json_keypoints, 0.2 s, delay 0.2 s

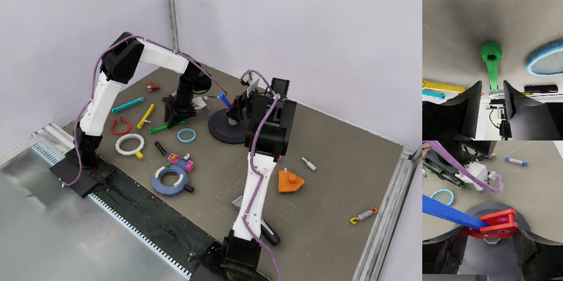R 459 17 100, 0 97 -26, 100 0 0, 70. L 313 218 23, -22 14 -96, -47 -88 -2, 36. Camera -230 -399 776, 54 42 -73, 60 -80 -1
{"right": {"points": [458.2, -99.4, 130.6, 413.6, 16.7, 99.8, 503.5, 16.4, 99.5]}, "left": {"points": [339.0, 200.7, 138.7, 299.3, 193.0, 22.3, 325.9, 242.5, 23.5]}}

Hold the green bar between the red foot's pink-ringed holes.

{"right": {"points": [458.1, -99.5, 130.5, 433.9, 16.5, 99.7, 482.9, 16.4, 99.6]}, "left": {"points": [338.2, 203.6, 129.5, 298.6, 194.0, 13.2, 324.8, 243.9, 13.8]}}
